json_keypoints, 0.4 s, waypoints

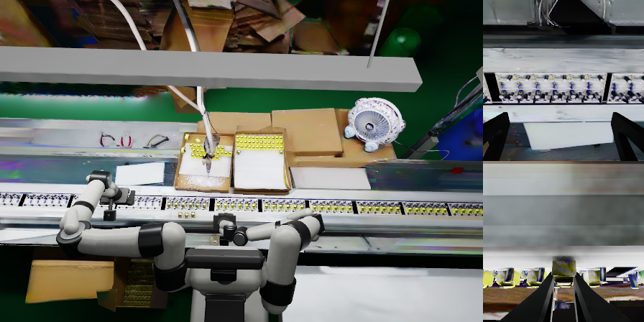R 303 31 -12, 62 1 -79, -1 100 0, 17. L 308 479 119, 0 1 -100, -1 100 1, 89. Camera -111 -29 1288, 48 -1 -88, 2 -100 2
{"right": {"points": [228.5, 30.3, 82.6, 302.9, 12.5, -11.7, 302.7, 49.7, -11.5]}, "left": {"points": [307.1, 477.4, 239.2, 307.2, 533.2, 119.8, 307.9, 424.1, 118.6]}}

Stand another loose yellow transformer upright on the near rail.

{"right": {"points": [227.7, 29.8, 82.5, 301.9, 6.5, -12.0, 301.5, 54.8, -11.8]}, "left": {"points": [306.6, 476.9, 239.5, 307.0, 532.9, 120.2, 307.5, 423.8, 118.9]}}
